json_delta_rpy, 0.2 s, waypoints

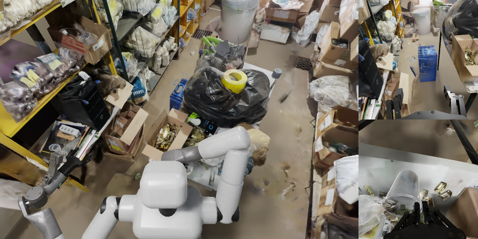R 272 -56 84, 25 -18 -95, 22 97 -12, 5. L 255 435 282, 89 -37 -25, -38 -92 -1, 72. Camera -138 -31 1199, 55 0 -84, 2 -100 2

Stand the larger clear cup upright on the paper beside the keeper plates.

{"right": {"position": {"x": 2.0, "y": 0.7, "z": -3.0}, "rotation": {"roll": 0.1, "pitch": -0.2, "yaw": -0.2}, "grip": 0.03}}
